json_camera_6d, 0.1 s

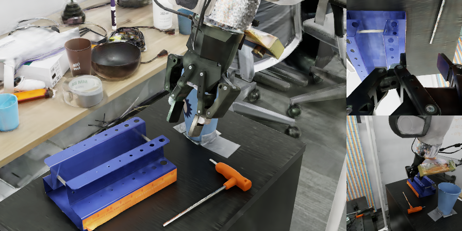R 18 12 821, -32 90 31, 65 44 -62, 48. Camera 614, 0 -82 -57
{"arm": {"position": [0.018, 0.012, 0.821], "rotation": [0.695, -0.003, 0.719, 0.645, 0.443, -0.622], "gripper": 0.048}}

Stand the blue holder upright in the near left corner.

{"arm": {"position": [-0.019, 0.015, 0.822], "rotation": [0.716, -0.041, 0.697, 0.644, 0.423, -0.637], "gripper": 0.048}}
